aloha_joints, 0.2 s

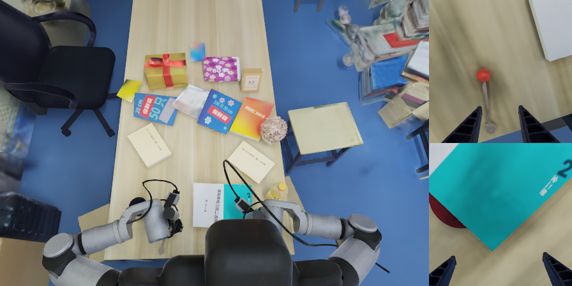R joints -37 -51 59 -134 -41 88 -53, 230 -126 84, 16 14 -98, 70 -72 0, 88. L joints -30 67 -47 -140 52 87 37, 227 203 115, 12 -5 -99, -35 -94 1, 39. Camera 63 29 1275, 40 -1 -92, -4 -100 -1
[-0.530, 1.170, -0.821, -2.437, 0.901, 1.513, 0.642, 0.38, -0.649, -0.894, 1.029, -2.339, -0.720, 1.533, -0.934, 0.85]

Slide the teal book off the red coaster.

[-0.530, 1.170, -0.821, -2.437, 0.901, 1.513, 0.642, 0.39, -0.630, -0.877, 1.056, -2.295, -0.680, 1.497, -0.948, 0.85]
